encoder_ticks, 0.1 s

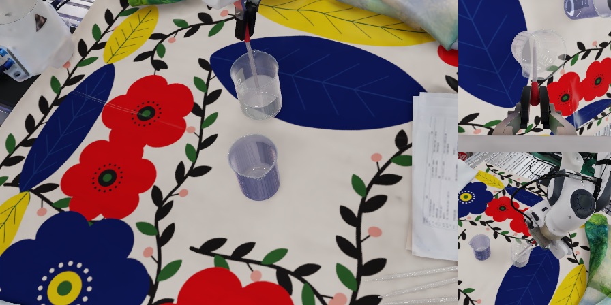R joints 16 10 -1 -128 -21 125 88, 490 72 155, -10 -33 -94, -23 -91 35, 11. Camera 852 -462 787, -37 40 -84, 88 44 -17
2230,2161,2036,593,1810,3467,3050,11

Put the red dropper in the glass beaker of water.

2229,2168,2034,589,1804,3480,3054,10
